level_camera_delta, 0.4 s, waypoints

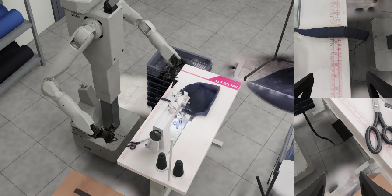R -235 2110 1660, 63 70 32, 46 0 -89, 47. L 174 2084 2180, -29 82 -49, -86 0 50, 72. Base. Camera 2166, 0 72 70, 100 0 0

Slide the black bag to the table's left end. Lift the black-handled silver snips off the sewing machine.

R500500500500500500499 L500500500500500500499 B520502500
